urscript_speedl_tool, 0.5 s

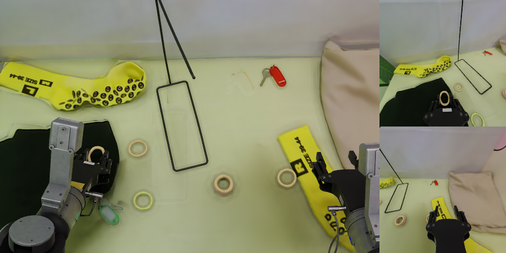R 257 740 247, -2 52 85, 100 0 3, 51. L -194 787 272, 11 65 75, 98 5 -19, 30. Camera 851, -1 92 39, 100 1 0

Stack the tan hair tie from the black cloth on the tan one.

speedl(in_tool([0.000, 0.000, 0.000, 0.00, 0.00, 0.00]), a=5) # right
rq_move(65) # right
speedl(in_tool([-0.002, 0.114, -0.026, -0.21, 0.00, 0.10]), a=5) # left
rq_move(150) # left
